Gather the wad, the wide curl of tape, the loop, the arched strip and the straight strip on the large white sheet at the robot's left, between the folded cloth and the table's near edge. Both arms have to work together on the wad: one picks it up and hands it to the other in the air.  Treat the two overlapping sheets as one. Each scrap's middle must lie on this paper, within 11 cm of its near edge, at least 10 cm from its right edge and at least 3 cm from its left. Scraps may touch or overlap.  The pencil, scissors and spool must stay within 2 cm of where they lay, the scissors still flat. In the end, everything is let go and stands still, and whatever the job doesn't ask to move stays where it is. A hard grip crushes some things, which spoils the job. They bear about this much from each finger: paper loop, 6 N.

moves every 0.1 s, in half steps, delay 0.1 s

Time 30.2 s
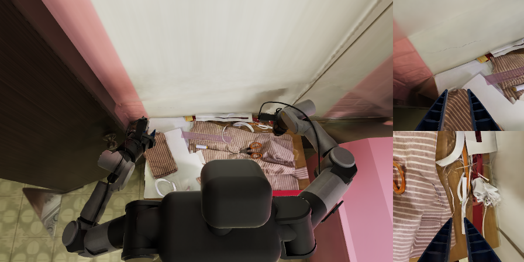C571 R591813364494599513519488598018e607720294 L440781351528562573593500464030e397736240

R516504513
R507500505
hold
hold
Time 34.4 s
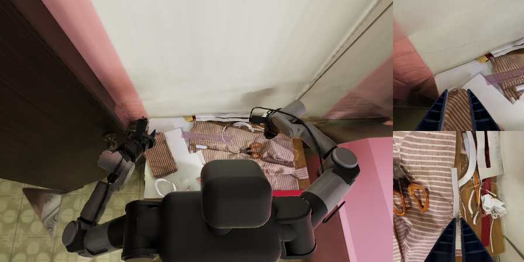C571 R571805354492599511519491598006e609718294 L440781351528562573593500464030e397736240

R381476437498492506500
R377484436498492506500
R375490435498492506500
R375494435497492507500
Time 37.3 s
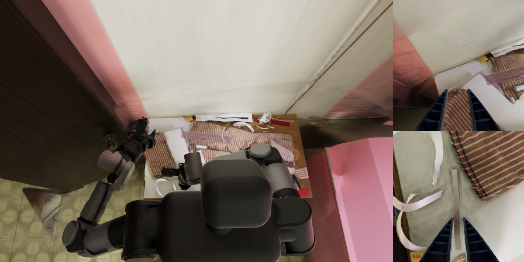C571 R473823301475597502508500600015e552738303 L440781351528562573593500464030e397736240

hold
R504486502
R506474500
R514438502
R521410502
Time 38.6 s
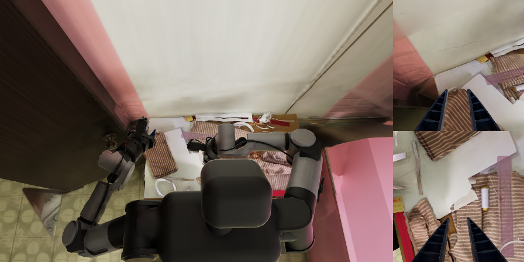C571 R506800327472596504514500599028e586719309 L440781351528562573593500464030e397736240

R603498586501510503500
R602498584501510503500e556492469
R604502584501512503500e546500472
R601508581500512504500
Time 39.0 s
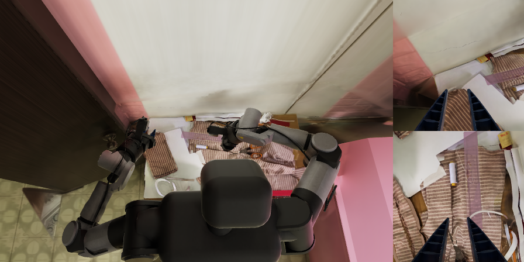C571 R526800344470595506518499598028e597716304 L440781351528562573593500464030e397736240

R602514582500510504500
R602518582499510502500
R591526573499510502500
R579532565501510503500
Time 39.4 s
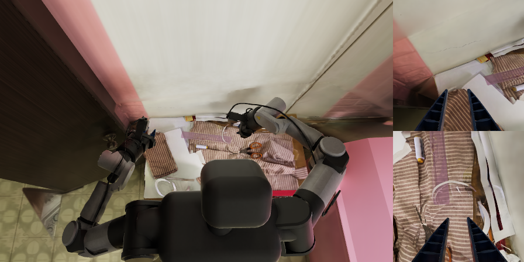C571 R547804360468595508523499597028e601716302 L440781351528562573593500464030e397736240

R551526543501508503500
R532516526499506502500
R510506513
R502500505
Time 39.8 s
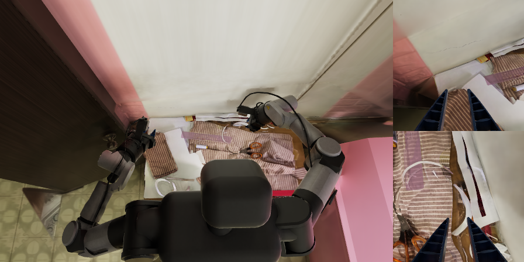C571 R555808367468594509527499596028e599719302 L440781351528562573593500464030e397736240

R496498500
R497496501
R497496501
R497498501
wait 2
R493514501
R486530503500496500500
R481550503
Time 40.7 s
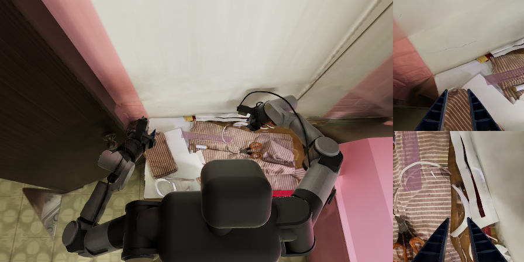C571 R553810367467594509525499597028e596720303 L440781351528562573593500464030e397736240

R480562500500496500500
R485552500
R490540498
R497520501498502499480
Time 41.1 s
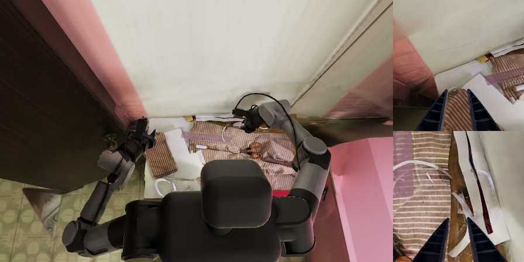C571 R549820368467594509523499597028e590725305 L440781351528562573593500464030e397736240

R499510497498500499480
R503502499500500500489
hold
hold
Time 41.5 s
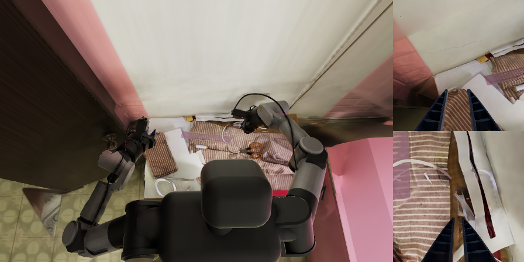C571 R549821368467594508523500597011e588726305 L440781351528562573593500464030e397736240

hold
R507490499
R510478498
R518456494
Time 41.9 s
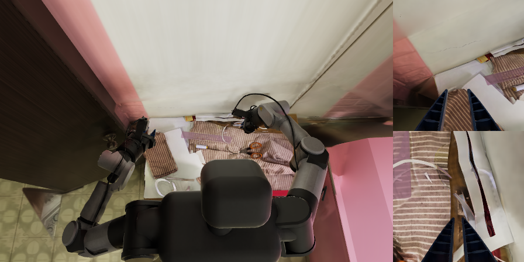C571 R550819368467594508524500597011e591724304 L440781351528562573593500464030e397736240

R522438494
R522444500
R513460501
R504480500
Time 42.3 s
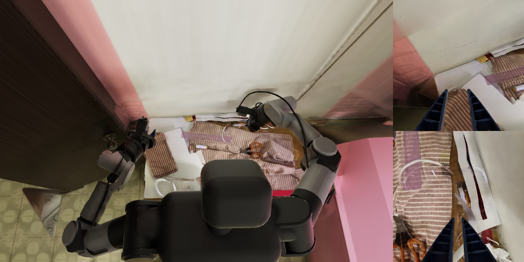C571 R554809366467594508524500597011e597720303 L440781351528562573593500464030e397736240

R502492501
hold
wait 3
R487496490
R474492480
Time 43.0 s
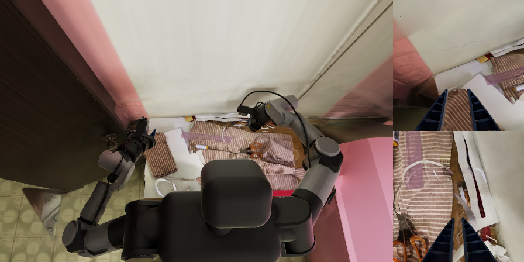C571 R553807366467594509524500597011e599719302 L440781351528562573593500464030e397736240

R445484455500496500500
R426478434
R404478419500492500500
R397480414500490500500
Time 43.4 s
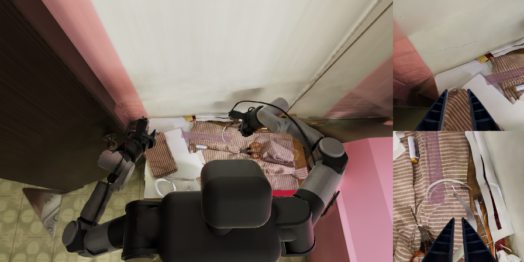C571 R539804355467594508524500597011e600717302 L440781351528562573593500464030e397736240

R392484412500490500500
R390490411502492501500e471530507
R388496410502490501500e459542509
R385498407499492502500
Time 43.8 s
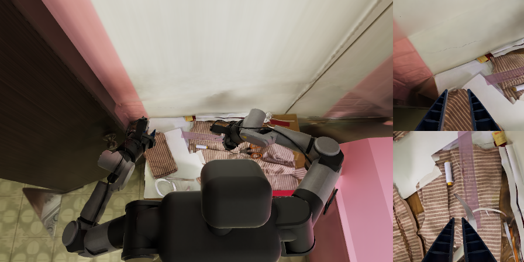C571 R517801337467594507520499598011e596720303 L440781351528562573593500464030e397736240

R387500407499492502500
R387500407499492502500
R389502408500492500500
R389504408500492500500
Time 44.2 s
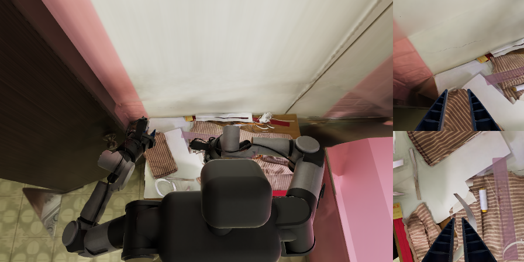C571 R495801320467594506518500598011e581728306 L440781351528562573593500464030e397736240

R389510408500492500500
R391514409500492500500
R398534416
R407552422
